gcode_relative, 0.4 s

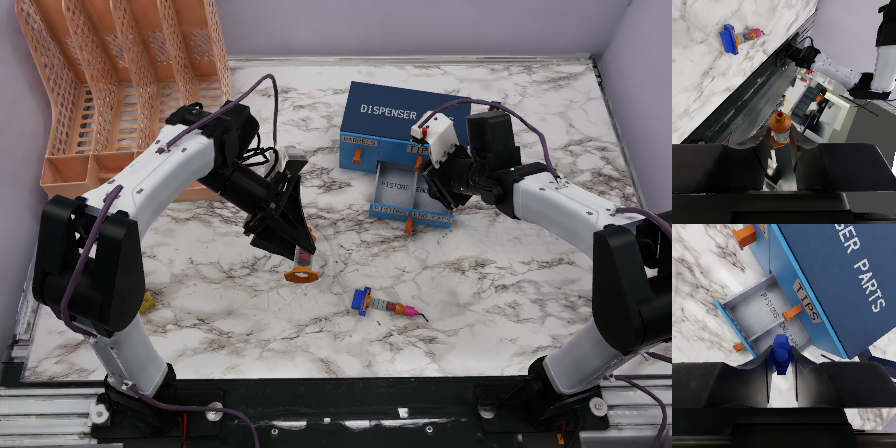R 377 -166 81, 57 44 -69, 72 -67 17, 27. L 197 70 196, -34 -80 -49, 10 -54 83, 28. Camera -178 32 917, 50 -1 -87, -2 -100 1

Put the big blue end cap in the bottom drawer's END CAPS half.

T1 G91 G1 X0.5 Y-0.4 Z-0.3 A0.0 B0.2 C0.2 S0.0
T2 G91 G1 X0.0 Y0.0 Z0.0 A0.0 B0.0 C0.0 S0.0
